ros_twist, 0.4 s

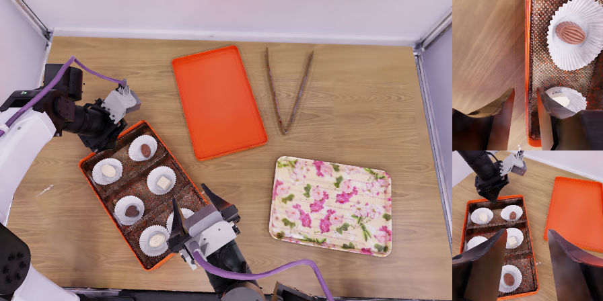R 236 61 272, 86 51 -6, 51 -86 0, 50. L 403 301 62, 20 -27 -94, -77 -64 2, 28. Camera 171 3 752, 29 1 -96, 3 -100 0

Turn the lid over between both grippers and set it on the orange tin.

right_twist: {linear: {x: 0.002, y: -0.001, z: -0.001}, angular: {x: 0.00, y: -0.01, z: 0.00}}
right_gripper: {position: 0.050}
left_twist: {linear: {x: 0.033, y: -0.041, z: 0.094}, angular: {x: -0.02, y: -0.10, z: 0.36}}
left_gripper: {position: 0.028}
